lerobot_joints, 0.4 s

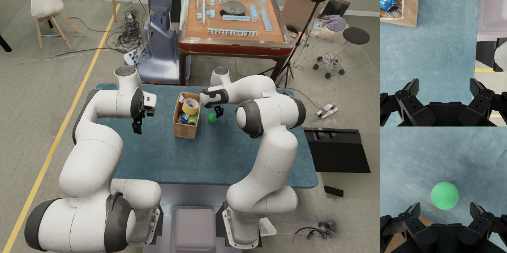R joints 1 24 12 -118 -8 140 33, 576 -123 102, -1 -1 -100, -86 -51 1, 85. L joints 0 -40 0 -153 0 112 45, 330 250 313, -2 0 -100, -100 1 2, 85. Camera -199 33 1148, 53 -1 -85, 2 -100 3
{"right_j1.pos": 0.7, "right_j2.pos": 23.7, "right_j3.pos": 12.1, "right_j4.pos": -117.8, "right_j5.pos": -8.2, "right_j6.pos": 139.9, "right_j7.pos": 32.5, "right_grip.pos": 100, "left_j1.pos": -0.2, "left_j2.pos": -40.2, "left_j3.pos": -0.1, "left_j4.pos": -152.7, "left_j5.pos": 0.1, "left_j6.pos": 111.9, "left_j7.pos": 45.3, "left_grip.pos": 100}

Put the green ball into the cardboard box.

{"right_j1.pos": 0.9, "right_j2.pos": 27.2, "right_j3.pos": 11.5, "right_j4.pos": -117.9, "right_j5.pos": -9.5, "right_j6.pos": 143.5, "right_j7.pos": 33.1, "right_grip.pos": 100, "left_j1.pos": -0.2, "left_j2.pos": -40.2, "left_j3.pos": -0.1, "left_j4.pos": -152.7, "left_j5.pos": 0.1, "left_j6.pos": 111.9, "left_j7.pos": 45.3, "left_grip.pos": 100}
